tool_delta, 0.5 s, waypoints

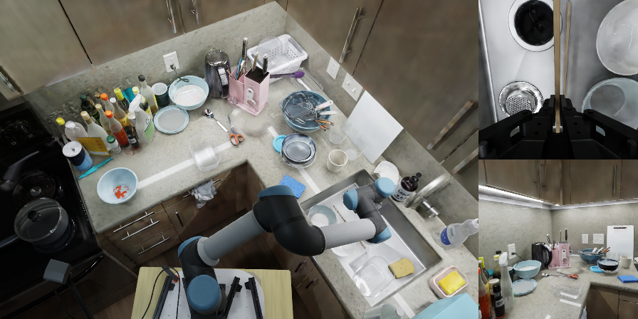R 560 1450 579, -4 100 6, -85 0 -53, 5. Camera 1450, 0 86 51, 100 0 0

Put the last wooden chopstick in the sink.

R502482618499496492495
